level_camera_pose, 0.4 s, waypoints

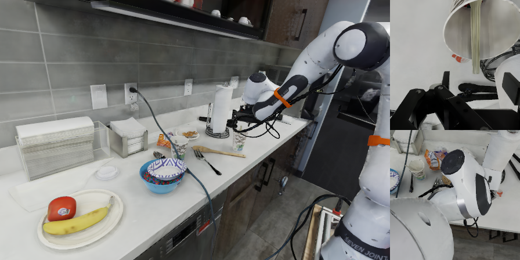R 315 382 1039, 11 84 54, -98 1 18, 69. Camera 532, 4 40 92, 99 -11 0
R579595510511584554402501518069

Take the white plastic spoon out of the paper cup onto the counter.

R579600512510582557402500518062
